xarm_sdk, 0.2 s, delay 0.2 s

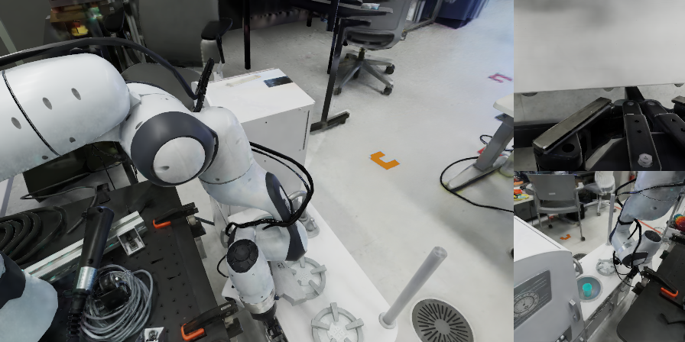R 470 -76 -30, 16 -14 -98, 5 -99 15, 0. Camera 320 -346 865, 27 67 -70, 93 -37 0
arm.set_servo_cartesian([469.7, -75.8, -30.0, 171.0, -8.7, 4.2])
arm.set_gripper_position(0)

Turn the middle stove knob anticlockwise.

arm.set_servo_cartesian([471.1, -75.5, -29.0, 171.1, -8.8, 4.2])
